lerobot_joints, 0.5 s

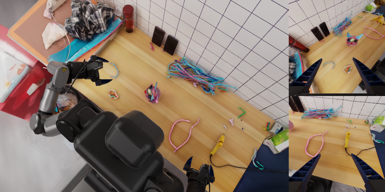R joints 50 -28 -13 -129 107 -31 41, 233 -327 133, 76 21 -61, 27 -96 1, 102. L joints 27 34 48 -124 -87 -77 -32, 280 374 259, 67 -43 -60, -60 -80 -9, 102. Camera 6 -101 1473, 23 18 -96, 64 -77 1
{"right_j1.pos": 49.8, "right_j2.pos": -28.4, "right_j3.pos": -13.0, "right_j4.pos": -128.9, "right_j5.pos": 106.5, "right_j6.pos": -30.7, "right_j7.pos": 41.0, "right_grip.pos": 100, "left_j1.pos": 26.8, "left_j2.pos": 33.7, "left_j3.pos": 47.9, "left_j4.pos": -123.7, "left_j5.pos": -87.3, "left_j6.pos": -77.0, "left_j7.pos": -32.1, "left_grip.pos": 100}

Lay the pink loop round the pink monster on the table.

{"right_j1.pos": 49.8, "right_j2.pos": -28.4, "right_j3.pos": -13.0, "right_j4.pos": -128.9, "right_j5.pos": 106.5, "right_j6.pos": -30.7, "right_j7.pos": 41.0, "right_grip.pos": 100, "left_j1.pos": 8.4, "left_j2.pos": 61.6, "left_j3.pos": 23.8, "left_j4.pos": -121.6, "left_j5.pos": -87.5, "left_j6.pos": -75.9, "left_j7.pos": -23.3, "left_grip.pos": 100}
